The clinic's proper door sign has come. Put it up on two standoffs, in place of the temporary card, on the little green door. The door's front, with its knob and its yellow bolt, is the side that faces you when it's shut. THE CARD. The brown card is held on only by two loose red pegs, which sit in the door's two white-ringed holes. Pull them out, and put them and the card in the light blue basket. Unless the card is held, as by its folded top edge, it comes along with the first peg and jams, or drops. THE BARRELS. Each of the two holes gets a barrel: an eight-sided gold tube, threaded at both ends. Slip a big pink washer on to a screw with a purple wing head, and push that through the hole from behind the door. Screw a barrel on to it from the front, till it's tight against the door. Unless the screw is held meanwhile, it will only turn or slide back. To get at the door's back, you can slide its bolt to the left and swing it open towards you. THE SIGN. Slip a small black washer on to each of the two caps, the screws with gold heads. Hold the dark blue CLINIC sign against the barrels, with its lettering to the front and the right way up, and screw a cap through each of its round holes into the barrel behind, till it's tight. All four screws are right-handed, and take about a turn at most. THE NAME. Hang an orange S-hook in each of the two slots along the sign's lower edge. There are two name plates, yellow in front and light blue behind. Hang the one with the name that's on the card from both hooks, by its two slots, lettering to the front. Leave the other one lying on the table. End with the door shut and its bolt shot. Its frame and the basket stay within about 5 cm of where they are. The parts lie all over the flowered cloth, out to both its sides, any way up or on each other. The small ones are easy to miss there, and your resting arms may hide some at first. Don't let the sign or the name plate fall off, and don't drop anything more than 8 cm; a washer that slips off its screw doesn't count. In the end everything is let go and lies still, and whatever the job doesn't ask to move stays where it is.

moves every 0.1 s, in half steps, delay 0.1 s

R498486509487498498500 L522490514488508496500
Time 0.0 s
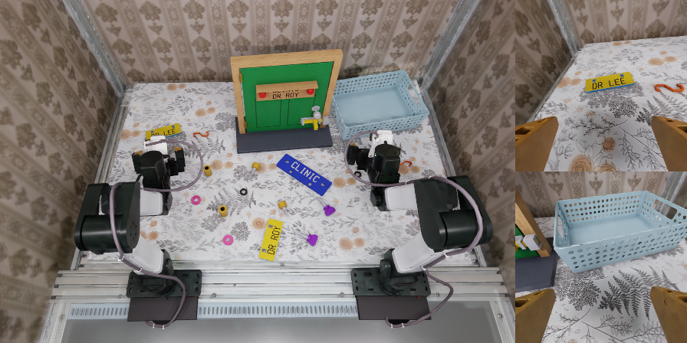C560 R579717396508542590600500491093 L416715392473536589596516522094

R498474516474496498500 L542478527476516492500
R496446512467492498500 L563454529467522491500
R498418503466492499500 L574432521467524488500
R500418470458490499500 L576436485458524486500
R500432443450488497500 L573450455448524486500
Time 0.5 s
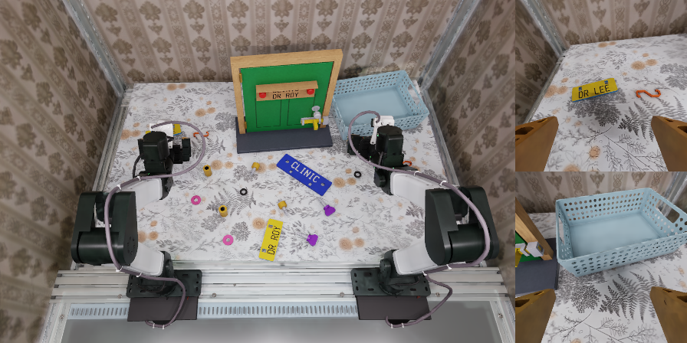C560 R579708399507554584600498493093 L424707398483547587598515511094

R501440411447488498500 L569450424444522488500
R502440394446488499500 L564444403444522488500
R501440381450490500500 L557440383447520488500
R500440376454490501500 L548442371448518489500
R498450379459490502500 L536452372453514493500
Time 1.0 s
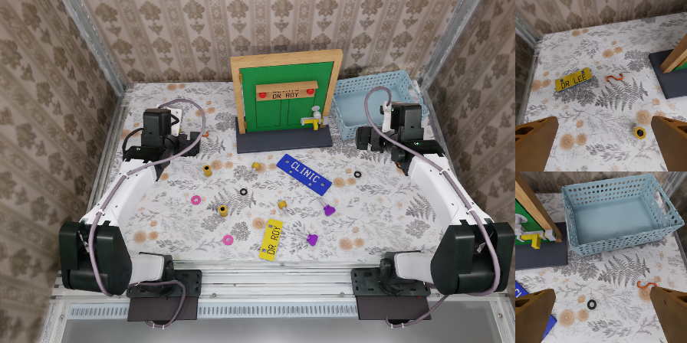C560 R580694389504572570600497498093 L435693390497566575599510495094

R499458387466492502500 L526462378458512493500
R500464400472492501500 L520468390465508494500
R499472424479494502500 L513478415474506495500
R498470436486494502500 L512476427481506496500
R498470446489496502500 L508474436484504495500
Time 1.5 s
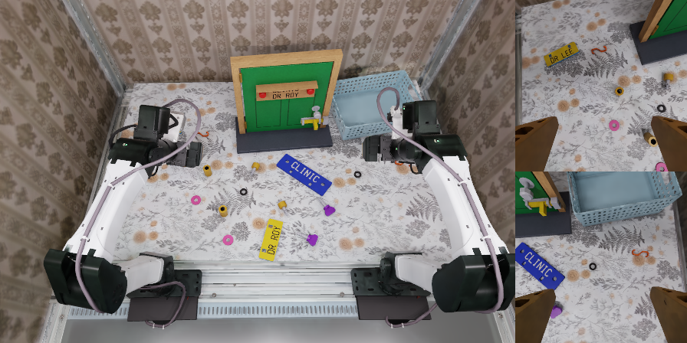C560 R580686371501584553600498501093 L441685372504581558599505485094

R498466449493496502500 L509468442489504494500
R498462456496496502500 L508464449492504494500
R499464462 L509468454494504495500
R498468466499496502500 L507472460494502495500
R498470469 L507474463495502496500
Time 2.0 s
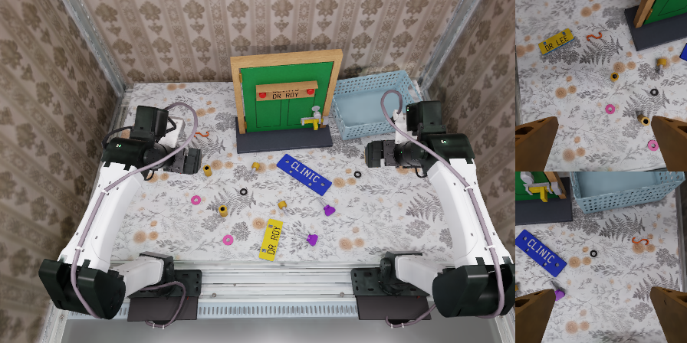C560 R580684365501588548600498502093 L441683365506585552598503483094

R497468470500496503500 L506474465
R499468472 L506470465498502496500
R499468474502496501500 L504470468
R498470479 L504472475
R498472483 L504478478
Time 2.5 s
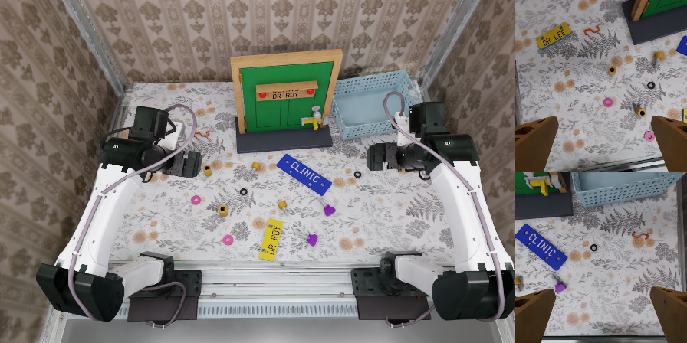C560 R580683362500589546600499502093 L442682362506587549598503482094

R498474486 L506480482
R497476488 L505478484
R498476489506498502500 L504478485
R497478490 L504478485
R498486493 L504480488
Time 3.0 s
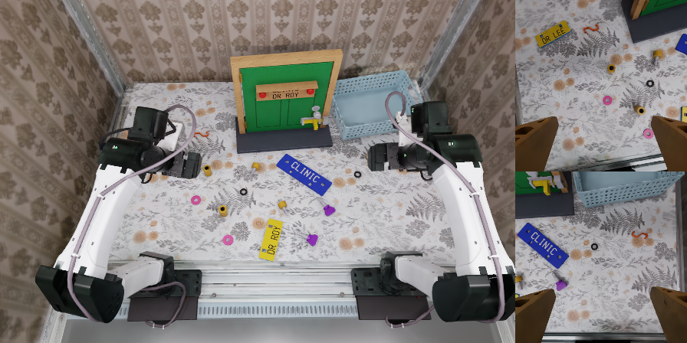C560 R580681360500588547600499503093 L442681361507587549598502482094

R500496497 L503488492
L501498496
hold
hold
hold
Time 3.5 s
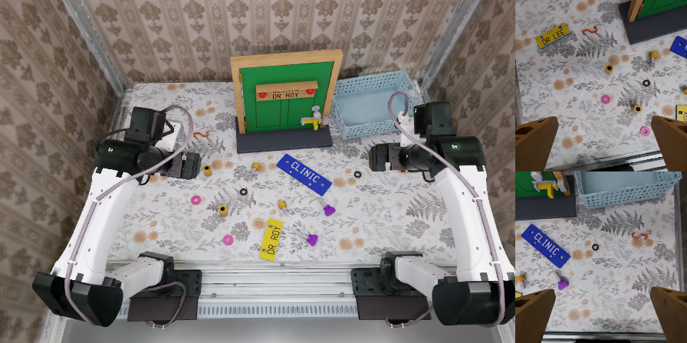C560 R580679360499588548600499504093 L442679359508586550598501482094

hold
L518510523493504500460
L537516547487510500460
L551524563483512502469
L557534567480512503489
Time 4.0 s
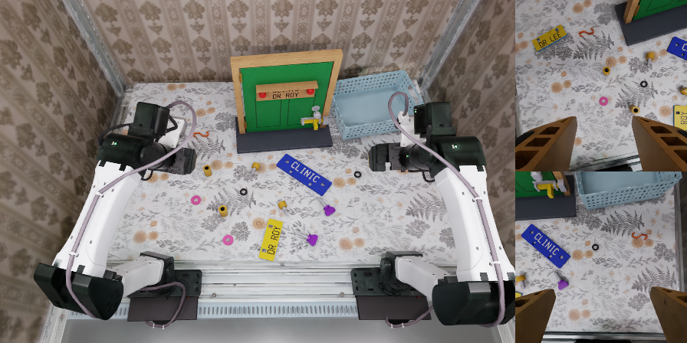C560 R580679360499588548600499504093 L445679363510588547598501479053

L558540563482512504494
L556532562486510502500
L559538559488510503500
L560546557488510503500
L561550555488510503500
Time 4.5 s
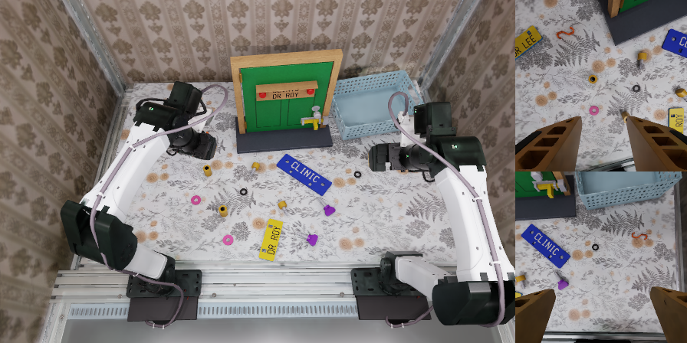C560 R580679360499588548600499504093 L457686374510594533595500470045

L561554555488510503500
L562558554489510504500
L563560549489510504500
L564566545489510504500
L563568542490508503500
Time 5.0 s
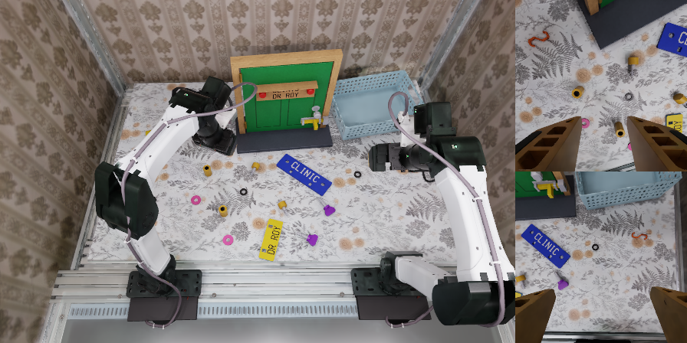C560 R580679360499588548600499504093 L469696382509597523593500463045

L561570538490508503500
L562576534489508504500
L562578531489508504500
L556578525491508506500
L541562518492506504500
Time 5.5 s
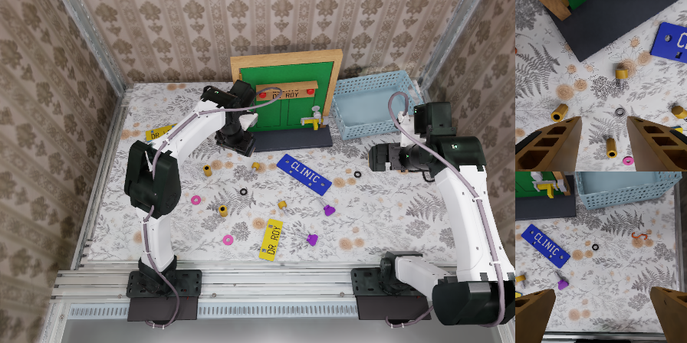C560 R580679360499588548600499504093 L480708387507599515590500457045

L532554514495504504500
L528548513496504502500
L528550513495504504500
L527552510495504504500
L523548510495502504500
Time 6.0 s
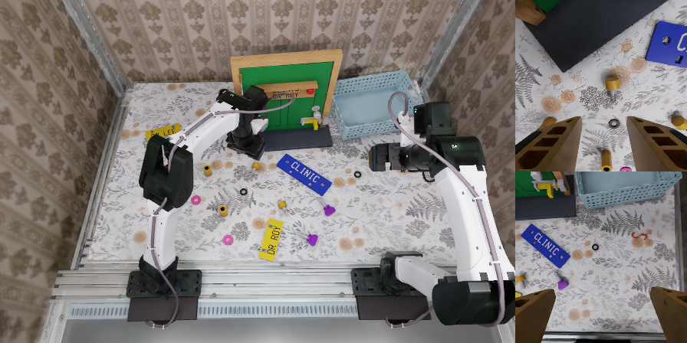C560 R580679360499588548600499504093 L486715388506599511589500454045

L518544506495502504500
L517540508
L515540506
L514542505495502504500
L514542505495502504500
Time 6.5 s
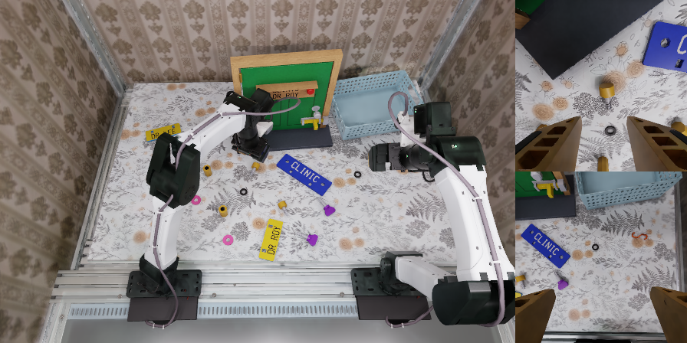C560 R580680360499588547600499504093 L489718389505599510588500453045

L511538506495502504500
L508532503
L505528504
L503528502
L502530501
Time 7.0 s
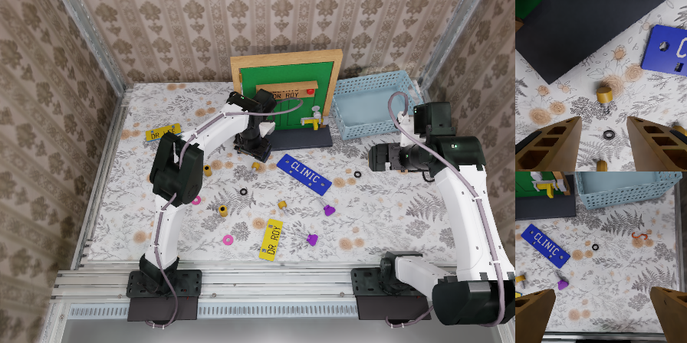C560 R580680360499588548600499504093 L490720389505599509588500452045

L503530500
L501526498
L502516501
L502504501
hold
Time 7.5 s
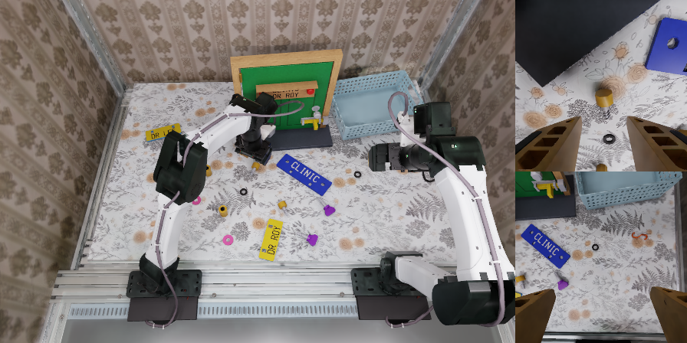C560 R580680360499588548600499504093 L490723389504600507588500452045

hold
hold
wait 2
L500522500500490500500
L502540501503484500500
L500550500502480501500
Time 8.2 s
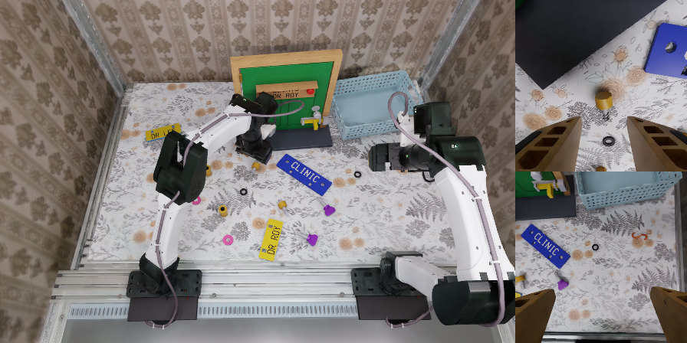C560 R580680360499588548600499504093 L491724390505600508589500453045

L497554498499484502500
L498546503500488503500
L495540504500490503500
L493536500500492503500
L492534497499494502500
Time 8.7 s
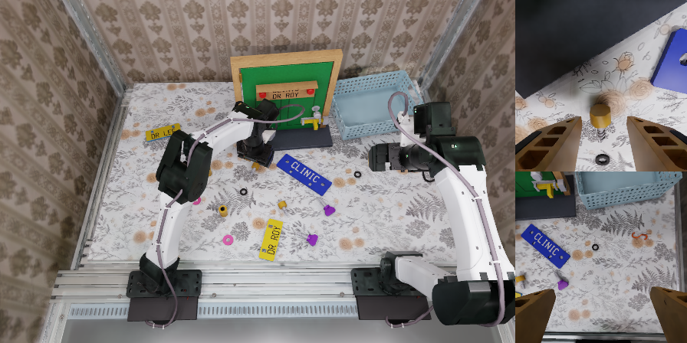C560 R580680360499588548600499504093 L492731390505599509592499460045

L491534496499494504500
L492534497499494504500
L491534496499496504500
L489530494496496505500
L489522494496496505500
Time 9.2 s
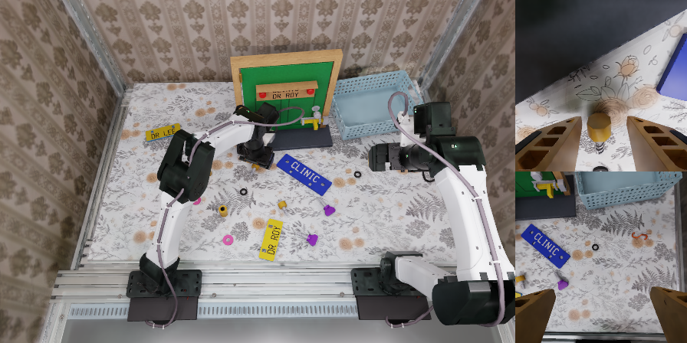C560 R580680360499588548600499504093 L493734391506599510592498461045

L489518494
L489514494
L488512496
L488512496
L489512494
L491510496
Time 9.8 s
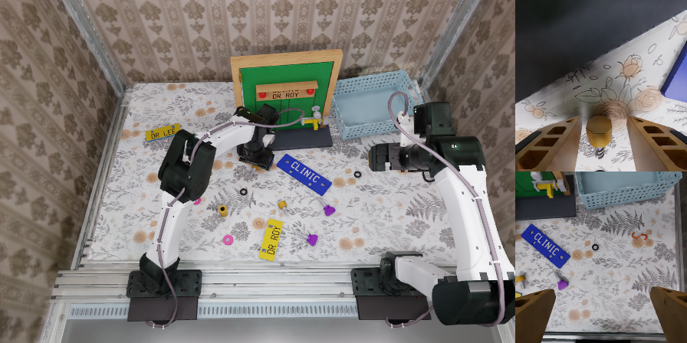C560 R580680360499588548600499504093 L492736390505599509593499462045

L491506498
L493502500
L494500501
hold
hold
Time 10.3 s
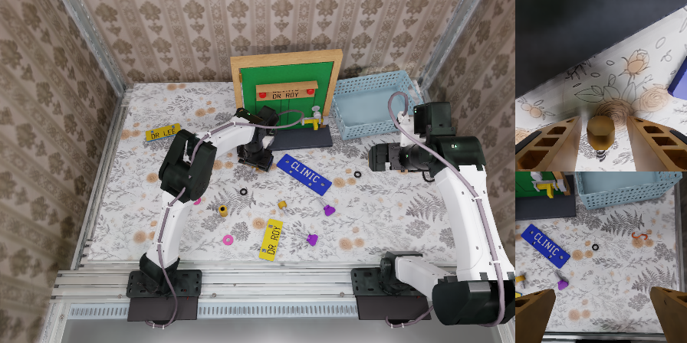C560 R580680360499588548600499504093 L492737390504600508593499463045

hold
L497500500502500501460
L499500502502502501460
L500500500500502500477
L501498498501502498478
L501498498501502498478
L501498498501502498478
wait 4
R495500526506488492460 L501474498
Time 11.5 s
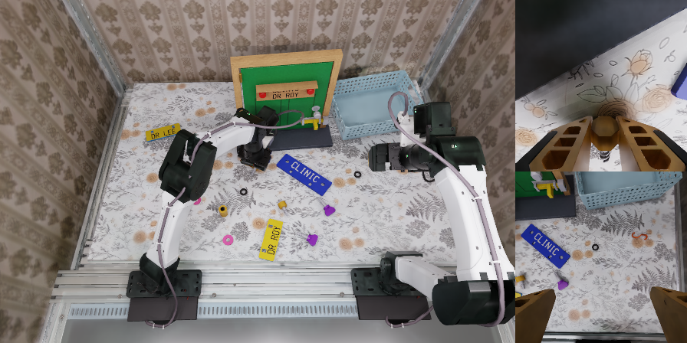C560 R580680360499588548600499504093 L491737390503600509593500463023

R488498553513478482460 L503448500
R481496576521468476460 L484434501501496498490
R476492586525464469476 L467418501501492498490
R475486591529462467485 L448414499502486497490
R474482592533464465500 L433408500505482496490
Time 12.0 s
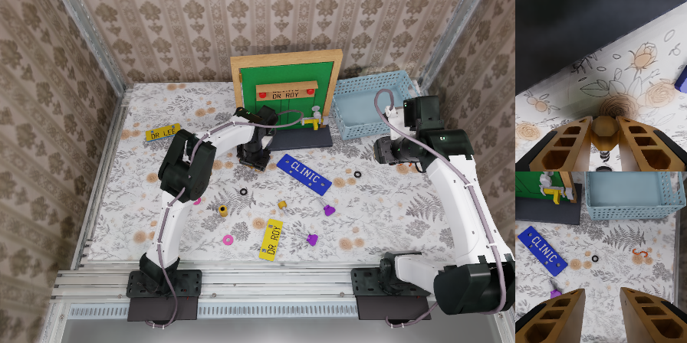C560 R577681369499585553598490517032 L489736389502600507593501464023

R471482593535464463500 L422414494506478495490
R468480591535466463500 L419430485502478497490
R463476590536466462500 L422444477501478498490
R460474587536468462500 L425450477501480498490
R457474585537468463500 L425450474502478497490
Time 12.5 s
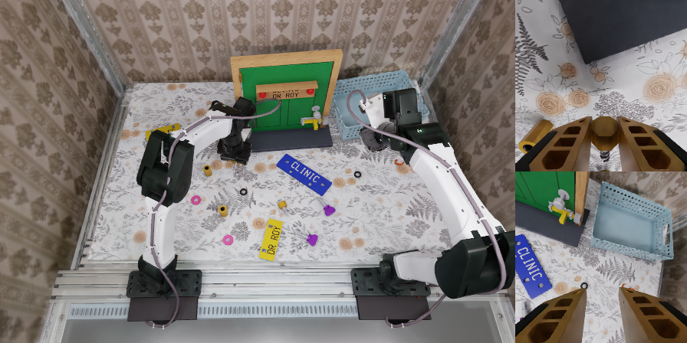C560 R571682385501576565588468536030 L475728389501600508597501478023

R452474584537470463500 L426448475505478496490
R449472579539472461500 L429450475506478495490
R443470577540472463500 L432454474508478496490
R442468571541474461500 L435458474508478496490
R440466570543476462500 L436462475509478494490
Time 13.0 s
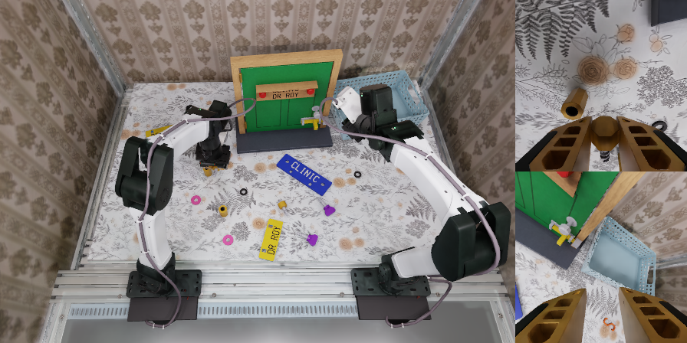C560 R561682398500563578570445545030 L459726382498600505600502492023

R435464564543478462500 L438464476511478496490
R433464560543478462500 L441466476512476494490
R429462552545480463500 L443470473514476495490
R428462546545482463500 L444472471514476495490
R426462539546484462500 L447476468512476497490
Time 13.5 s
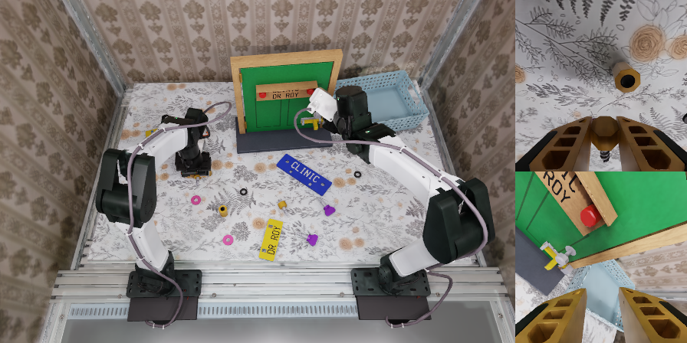C560 R548682408498547588547423542030 L445725374498600504600502508023

R422462534547486463500 L448478466512476497490
R421464526547488463500 L449484465512476497490
R421464519549490464500 L450486463514476498490
R426462509547492467500 L456492465514478498490
R436462502543496472500 L464492471514480498490
